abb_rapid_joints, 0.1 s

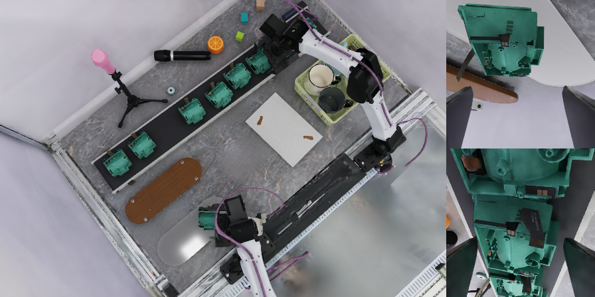R joints 12 133 118 -61 5 103, 503 -177 80, 24 -2 -97, -97 3 -24, 82. L joints -21 49 30 -62 -15 106, 162 324 81, 23 19 -95, -80 60 -8, 82. Camera 138 300 1402, 15 -12 -98, -62 -78 0
T_ROB_R: MoveAbsJ [11.9,133.1,118.1,-61.5,5.1,103.2], vmax, fine, tool0;
T_ROB_R: g_MoveTo 82.4;
T_ROB_L: MoveAbsJ [-21.4,48.9,29.9,-62.3,-15.1,106.0], vmax, fine, tool0;
T_ROB_L: g_MoveTo 82.5;

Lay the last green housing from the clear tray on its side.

T_ROB_R: MoveAbsJ [11.9,133.1,118.1,-61.4,4.6,103.0], vmax, fine, tool0;
T_ROB_R: g_MoveTo 83.1;
T_ROB_L: MoveAbsJ [-20.6,49.0,29.0,-60.0,-13.5,108.1], vmax, fine, tool0;
T_ROB_L: g_MoveTo 82.8;
